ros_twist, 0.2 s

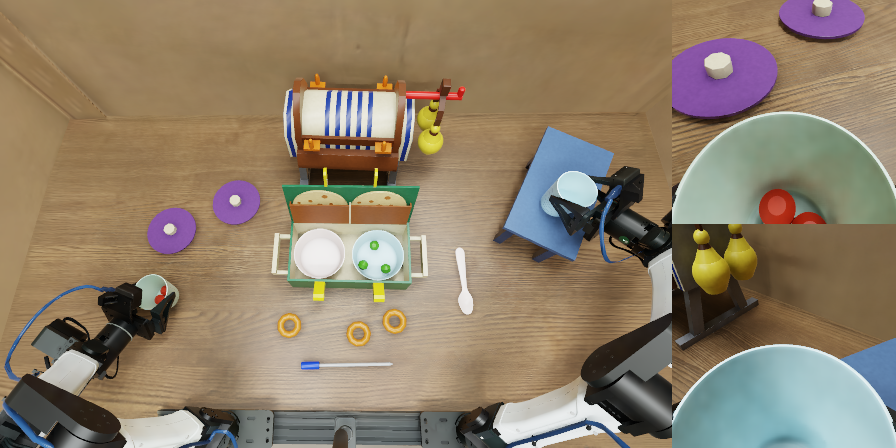R 449 -440 198, 77 56 -32, 58 -81 -3, 75. L 274 424 64, 82 -30 -48, -35 -94 0, 75. Camera 148 -5 869, 33 3 -94, 0 -100 -3

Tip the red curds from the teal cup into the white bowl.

right_twist: {linear: {x: -0.001, y: -0.006, z: -0.001}, angular: {x: -0.04, y: 0.00, z: 0.00}}
right_gripper: {position: 0.093}
left_twist: {linear: {x: 0.013, y: 0.022, z: 0.047}, angular: {x: 0.09, y: -0.05, z: 0.00}}
left_gripper: {position: 0.064}
